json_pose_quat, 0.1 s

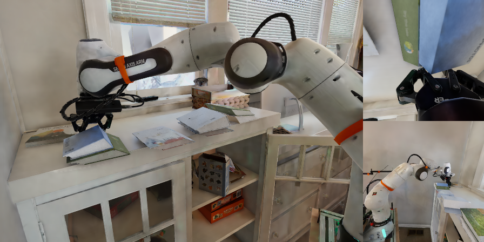R 821 141 19, 28 -4 -96, 42 90 9, 54. Camera 127 547 277, 55 -79 -27, -82 -57 -3
{"arm": {"position": [0.821, 0.141, 0.019], "rotation": [0.142, 0.220, 0.965, 0.012], "gripper": 0.054}}

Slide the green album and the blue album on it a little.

{"arm": {"position": [0.788, 0.166, 0.019], "rotation": [0.109, 0.186, 0.976, -0.023], "gripper": 0.055}}
